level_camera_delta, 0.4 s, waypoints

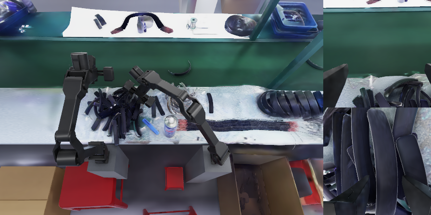R -142 890 502, -47 88 -4, 80 40 -45, 37. L -298 684 547, 0 63 78, 100 1 0, 86. Camera 963, 1 89 45, 100 -2 0

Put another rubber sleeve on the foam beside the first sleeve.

R498500500500500500480 L500500500
